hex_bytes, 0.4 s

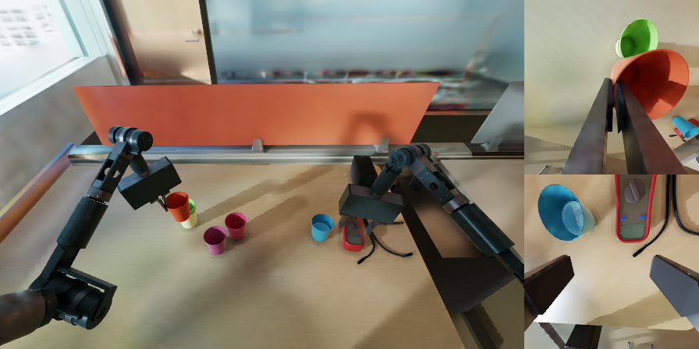R 286 653 473, -13 99 3, 97 13 -18, 80. L -313 606 523, 10 99 8, 77 -13 62, 3. Base. Camera 809, -1 67 74, 100 1 0

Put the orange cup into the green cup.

800800800800800800002ABD9647F37FD8127F5FFF800800800
